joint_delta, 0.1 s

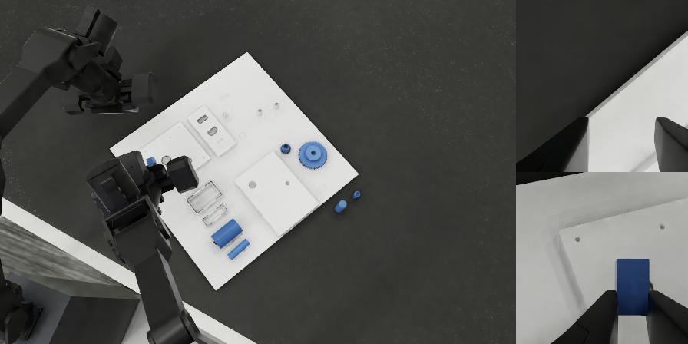R joints 51 110 71 -7 17 3, 351 109 83, 64 33 -69, 59 -79 17, 9. L joints -1 127 110 -67 11 -22, 457 210 74, 11 -19 -98, 34 -92 21, 25. Camera 185 -180 897, 27 11 -96, 34 -94 -1

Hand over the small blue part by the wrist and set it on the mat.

R500500500500500500494 L458472496407561387499
